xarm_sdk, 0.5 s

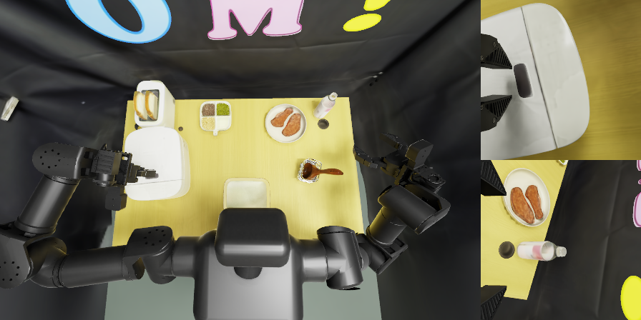R 374 -437 266, 73 34 -59, 40 -91 -2, 108. L 257 384 239, 14 -2 -99, 17 99 0, 35. Camera 152 7 1029, 19 2 -98, 0 -100 -2
right.set_servo_cartesian([374.1, -437.1, 266.0, -177.6, -53.9, 21.9])
right.set_gripper_position(850)
left.set_servo_cartesian([256.9, 384.5, 239.3, 180.0, 8.1, 170.4])
left.set_gripper_position(274)

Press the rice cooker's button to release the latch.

left.set_servo_cartesian([254.8, 382.8, 218.6, 180.0, 8.1, 170.4])
left.set_gripper_position(0)
